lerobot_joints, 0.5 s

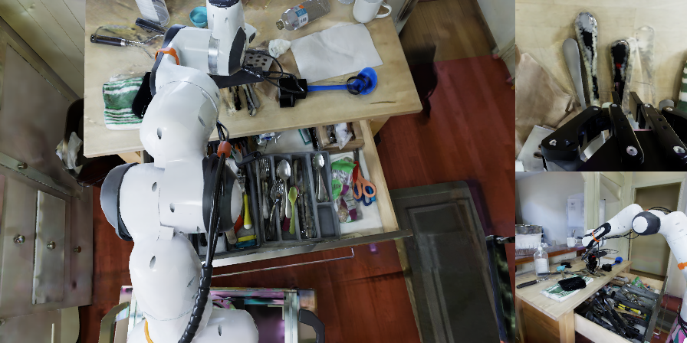R joints 7 33 -12 -89 7 120 -19, 692 -40 24, -2 0 -100, -19 98 0, 19. Camera 123 -124 933, 31 0 -95, 2 -100 0
{"j1.pos": 6.7, "j2.pos": 33.0, "j3.pos": -12.4, "j4.pos": -88.6, "j5.pos": 7.5, "j6.pos": 120.1, "j7.pos": -19.0, "grip.pos": 22}

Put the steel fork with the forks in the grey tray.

{"j1.pos": 6.5, "j2.pos": 34.5, "j3.pos": -12.3, "j4.pos": -87.7, "j5.pos": 7.9, "j6.pos": 121.6, "j7.pos": -19.5, "grip.pos": 22}
